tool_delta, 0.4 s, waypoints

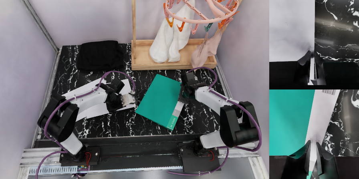R 271 860 392, 9 92 39, 96 2 -27, 14. L -130 870 338, 20 98 6, 26 0 -97, 8. Camera 899, -1 88 48, 100 1 0

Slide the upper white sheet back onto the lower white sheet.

R500500500500500500501 L496506509498503503513
